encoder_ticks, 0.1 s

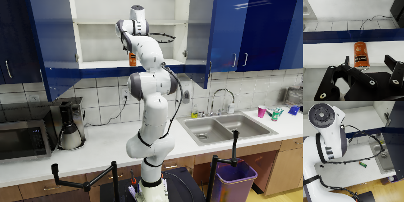R joints 2 -18 -3 -86 -1 107 -2, 542 -22 747, 63 -2 -78, 3 100 0, 87. Camera -732 202 886, 90 -25 -36, -27 -96 0
2070,1849,2011,1074,2034,3262,2030,87

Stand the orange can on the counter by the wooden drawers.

2067,1872,2015,1105,2025,3263,2038,87
